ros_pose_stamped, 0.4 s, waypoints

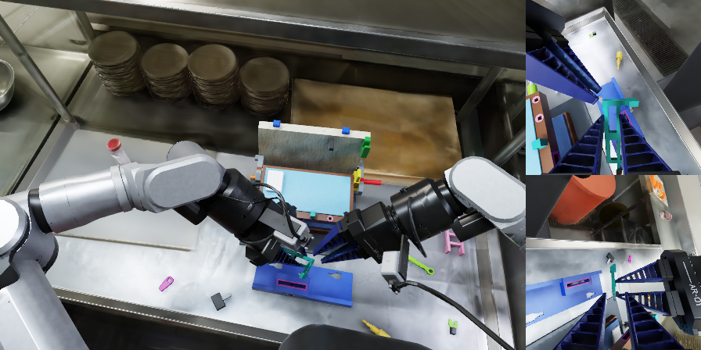R 327 -13 192, -43 71 -56, 17 67 72, 26. L 323 25 171, -18 -71 -68, -92 37 -15, 21. Camera 95 54 851, 50 10 -86, 19 -98 0
right_pose: {position: {x: 0.3266, y: -0.0130, z: 0.1923}, orientation: {x: 0.012, y: -0.883, z: -0.405, w: 0.235}}
right_gripper: {position: 0.0259}
left_pose: {position: {x: 0.3229, y: 0.0245, z: 0.1706}, orientation: {x: 0.487, y: -0.777, z: 0.277, w: 0.287}}
left_gripper: {position: 0.0211}

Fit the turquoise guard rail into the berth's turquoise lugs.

right_pose: {position: {x: 0.3159, y: 0.0051, z: 0.1761}, orientation: {x: 0.012, y: -0.883, z: -0.404, w: 0.237}}
right_gripper: {position: 0.0260}
left_pose: {position: {x: 0.3229, y: 0.0247, z: 0.1704}, orientation: {x: 0.487, y: -0.777, z: 0.277, w: 0.287}}
left_gripper: {position: 0.0000}
